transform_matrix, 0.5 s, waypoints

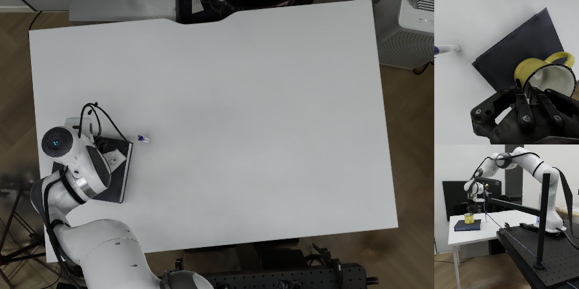R 566 451 108, -9 10 -99, -65 75 13, 9. Camera 527 79 1237, 4 -1 -100, -9 -100 1
matrix: -0.758 -0.646 -0.089 0.566 -0.652 0.751 0.100 0.451 0.002 0.134 -0.991 0.108; gripper: 0.009

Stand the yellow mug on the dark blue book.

matrix: -0.758 -0.646 -0.087 0.566 -0.652 0.751 0.102 0.454 0.000 0.134 -0.991 0.108; gripper: 0.004
